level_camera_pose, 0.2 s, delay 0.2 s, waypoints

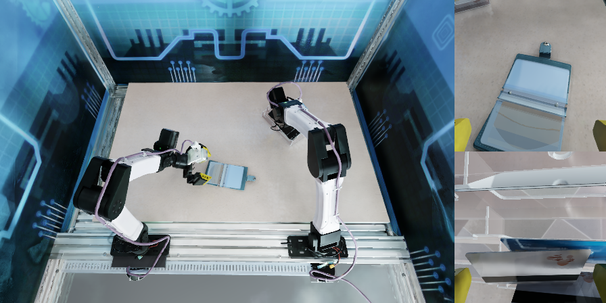R 240 888 641, 31 85 42, 62 16 -77, 93. L -80 866 433, 86 51 5, 7 -1 -100, 93. Camera 953, -1 87 50, 100 1 0
R560722410531585542562516423093 L480717358586551505507499400093

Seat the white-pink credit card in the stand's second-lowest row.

R561723412531585542561516422094 L480716358586551505507499400093
